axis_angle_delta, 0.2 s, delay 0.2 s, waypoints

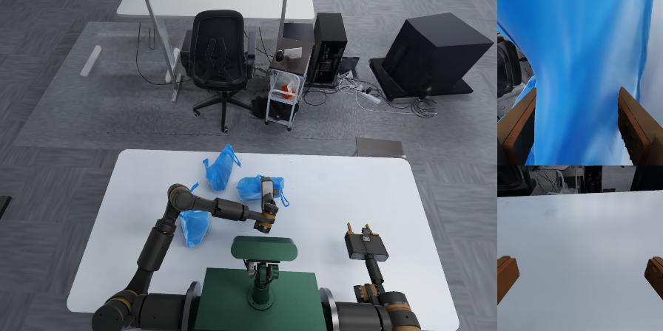R 348 -434 131, 93 -2 -37, -3 -100 -3, 72. L 499 -25 152, 61 4 -79, -79 -6 -62, 35. Camera 19 31 1210, 49 2 -87, 4 -100 0

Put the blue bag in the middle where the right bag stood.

right position: 0.0 -0.1 0.0; rotation: 0.00 0.54 0.84 0.1
left position: -5.6 -10.3 1.2; rotation: 0.00 0.01 -1.00 29.6; gripper: 0.0
